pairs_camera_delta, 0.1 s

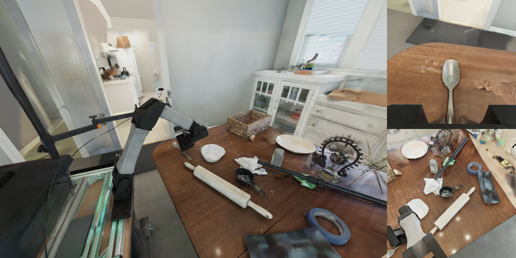R -63 133 881, -45 27 85, 79 -34 52, 27. Camera 555, -3 -88 -47

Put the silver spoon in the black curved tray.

position x=-3 y=+15 z=+6 rotation rx=-2.0 ry=-0.5 rz=+2.1 grip=+1
